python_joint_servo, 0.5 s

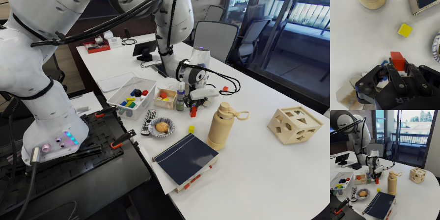R joints -28 50 18 -108 -34 153 -53, 597 -79 94, 0 -2 -100, -92 39 -1, 29. Camera 81 -543 684, 43 62 -66, 82 -57 0
arm.servo_j([-0.481, 0.875, 0.320, -1.884, -0.595, 2.676, -0.931])
arm.gripper.move(0.029)

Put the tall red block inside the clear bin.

arm.servo_j([-0.515, 0.521, 0.417, -2.284, -0.507, 2.722, -0.721])
arm.gripper.move(0.000)
